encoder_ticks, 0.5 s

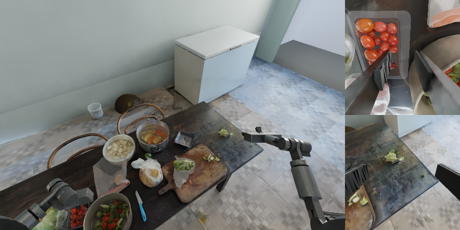R joints 108 -69 -71 -76 12 52 -9, 711 -500 265, 73 1 -68, 1 -100 -1, 96. L joints 96 74 -76 -89 -7 83 -46, 342 495 94, 2 0 -100, 25 -97 0, 31. Torso joints 340. Base. Camera 61 -1 1091, 71 0 -71, 0 -100 0
3275,1261,1240,1184,2189,2645,1948,96,3136,2894,1182,1034,1967,2991,1522,31,340,0,0,2048

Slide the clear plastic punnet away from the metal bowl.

3275,1261,1240,1184,2189,2645,1948,96,3125,2905,1189,1119,1974,2920,1527,27,340,0,0,2048
